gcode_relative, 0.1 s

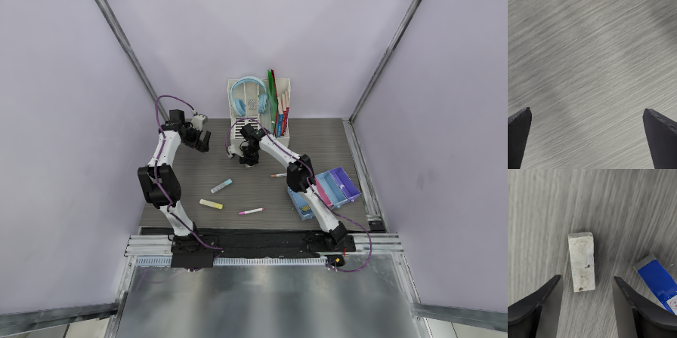R 421 58 47, 3 41 -91, 97 19 12, 41. L 448 301 164, 51 -31 -80, -50 -87 2, 88. Camera -167 10 966, 50 2 -86, 0 -100 -3

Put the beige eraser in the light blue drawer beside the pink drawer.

T1 G91 G1 X0.8 Y0.1 Z-1.3 A0.1 B-0.1 C0.1 S41.3
